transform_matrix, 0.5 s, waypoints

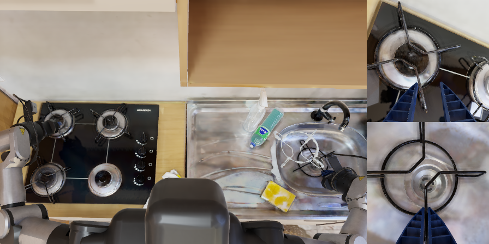R 293 -620 -51, 46 7 -88, 41 -90 14, 5. L 450 511 86, 51 -13 -85, 29 -90 31, 33. Camera 23 -27 1203, 37 1 -93, 1 -100 -1
right matrix: 0.789 0.406 0.461 0.293 0.423 -0.903 0.072 -0.620 0.446 0.138 -0.884 -0.051; gripper: 0.005
left matrix: 0.811 0.294 0.506 0.450 0.407 -0.905 -0.127 0.511 0.421 0.309 -0.853 0.086; gripper: 0.033

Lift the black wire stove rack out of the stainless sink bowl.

right matrix: 0.788 0.407 0.461 0.293 0.422 -0.903 0.077 -0.619 0.448 0.134 -0.884 -0.010; gripper: 0.000
left matrix: 0.811 0.294 0.506 0.449 0.407 -0.905 -0.127 0.511 0.420 0.309 -0.853 0.086; gripper: 0.034
